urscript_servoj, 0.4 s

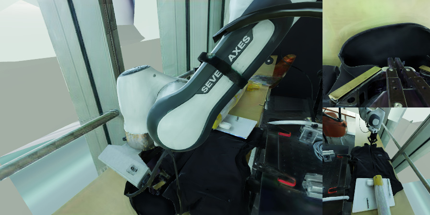R joints 37 50 -4 -89 6 139 121, 571 387 67, -2 1 -100, 100 -2 -2, 7. Camera 339 608 474, 57 -71 -42, -80 -60 -8
servoj([0.6522, 0.8744, -0.0776, -1.5498, 0.1096, 2.4209, 2.1092])
rq_move(235)

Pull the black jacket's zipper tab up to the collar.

servoj([0.6822, 0.8951, -0.0942, -1.5117, 0.1063, 2.4119, 2.1352])
rq_move(255)
